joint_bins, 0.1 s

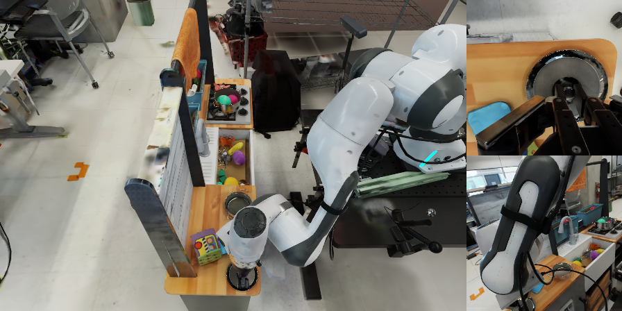R joints 28 68 5 -78 -10 147 39, 586 372 22, 0 0 -100, 2 100 0, 18. Camera 620 634 895, 1 -64 -77, -100 -3 1

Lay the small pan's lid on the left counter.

128 128 128 128 128 128 128 13
